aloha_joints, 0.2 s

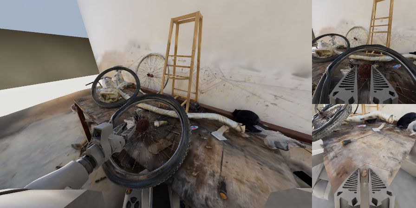R joints -161 9 53 -119 27 13 59, -139 -444 34, 69 16 -70, 20 -98 -3, 31. L joints 133 8 -14 -169 -14 31 -11, 250 175 222, 93 -26 -26, -27 -96 1, 50. Base. Camera -117 26 578, 87 0 -50, 0 -100 0
[2.321, 0.148, -0.243, -2.952, -0.251, 0.543, -0.187, 0.42, -2.813, 0.159, 0.923, -2.072, 0.471, 0.233, 1.037, 0.26, 0.000, 0.000, 0.000]

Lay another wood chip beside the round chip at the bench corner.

[2.321, 0.148, -0.243, -2.952, -0.251, 0.543, -0.187, 0.42, -2.846, 0.152, 0.951, -2.115, 0.494, 0.231, 1.055, 0.27, 0.000, 0.000, -0.001]
